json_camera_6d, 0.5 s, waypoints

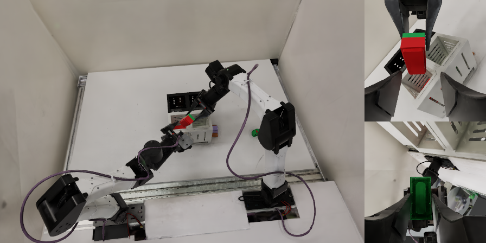R 37 -22 898, -65 57 50, 70 71 11, 31. L -1 29 876, 62 -65 44, 68 73 12, 62. Camera 966, -2 -53 -85
{"right": {"position": [0.037, -0.022, 0.898], "rotation": [0.295, -0.423, 0.857, 0.700, 0.706, 0.108], "gripper": 0.031}, "left": {"position": [-0.001, 0.029, 0.876], "rotation": [0.395, -0.220, -0.892, 0.678, 0.725, 0.121], "gripper": 0.062}}

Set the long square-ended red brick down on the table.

{"right": {"position": [0.037, -0.022, 0.898], "rotation": [0.294, -0.423, 0.857, 0.700, 0.706, 0.108], "gripper": 0.020}, "left": {"position": [0.010, 0.009, 0.874], "rotation": [0.357, -0.205, -0.911, 0.693, 0.712, 0.111], "gripper": 0.063}}
